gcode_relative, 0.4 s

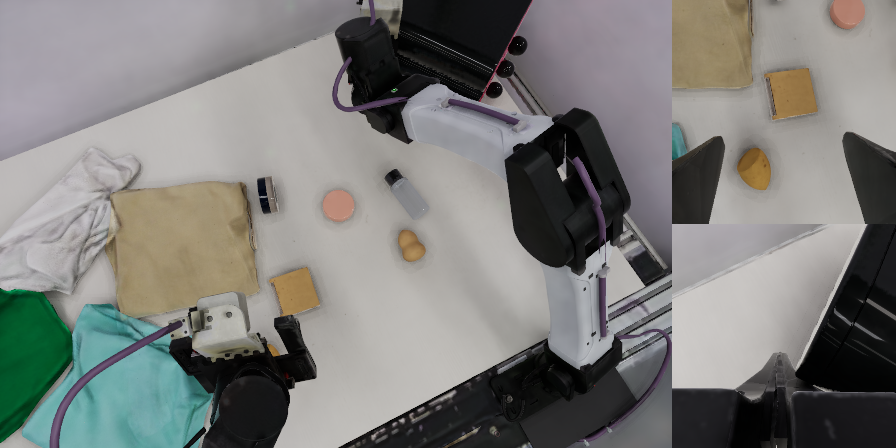R 596 -284 102, 80 -46 -40, -50 -87 1, 0. L 236 67 162, 78 -32 -53, -27 -95 17, 84. Camera 145 7 751, 29 -14 -95, -44 -90 0

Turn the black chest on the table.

T1 G91 G1 X34.8 Y-31.5 Z-4.3 A-2.0 B-2.4 C-9.2 S0.0
